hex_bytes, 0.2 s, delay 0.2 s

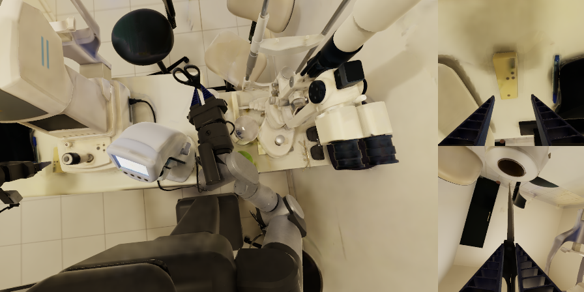R -68 549 240, -23 37 90, -90 28 -34, 20. L -696 685 3, -4 98 18, -100 -3 -2, 57. Camera 761, -1 99 10, 100 1 0

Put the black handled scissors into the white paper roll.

81A77D8138807BA964FFF800800800800800800704
